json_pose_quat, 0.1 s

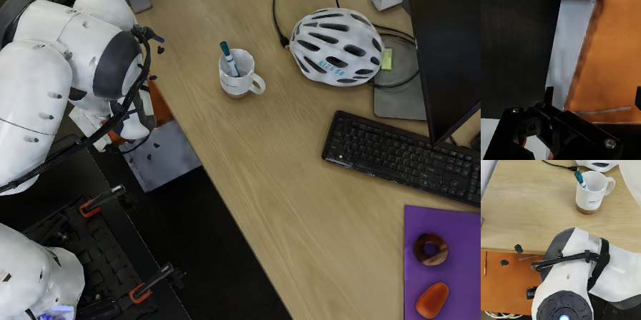R 351 365 -101, 27 10 -96, -10 99 8, 88. Camera 235 -329 1167, 21 30 -93, 82 -57 0
{"arm": {"position": [0.351, 0.365, -0.101], "rotation": [0.138, -0.045, 0.988, 0.047], "gripper": 0.088}}

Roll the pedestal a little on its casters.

{"arm": {"position": [0.363, 0.388, -0.137], "rotation": [0.157, -0.045, 0.983, 0.082]}}
